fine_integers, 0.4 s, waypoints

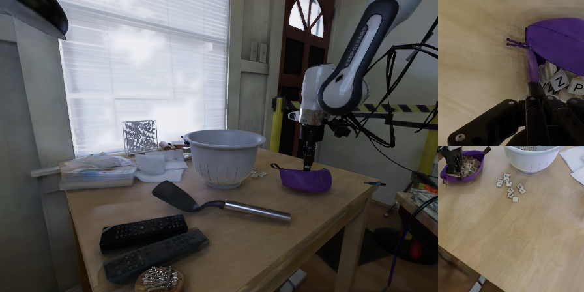R 363 -311 39, -1 -9 -100, 14 99 -9, 3. Camera 507 447 292, 22 -95 -24, -97 -23 2
36290,-31091,3868,-2207,-31226,1424,283

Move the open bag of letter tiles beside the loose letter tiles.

36344,-31227,3870,-2211,-31234,1434,1895
